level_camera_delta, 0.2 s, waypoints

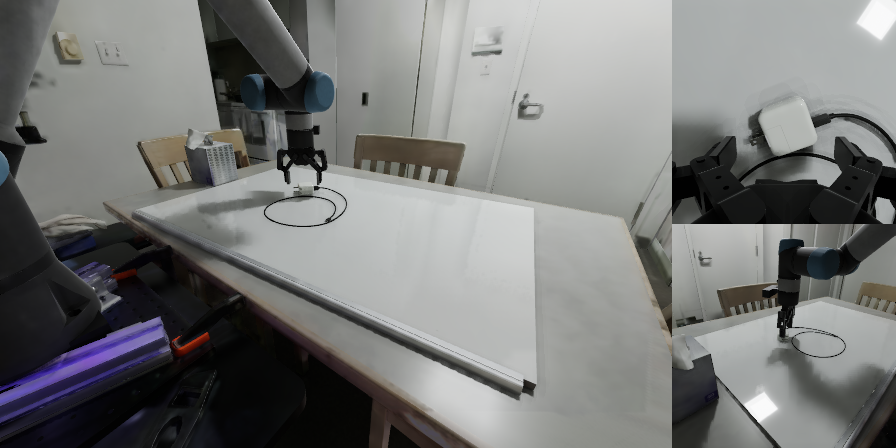R -100 252 806, 1 100 1, 99 -1 -10, 85. Camera 296, 0 44 90, 100 1 0

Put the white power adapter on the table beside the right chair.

R498517500499500500500
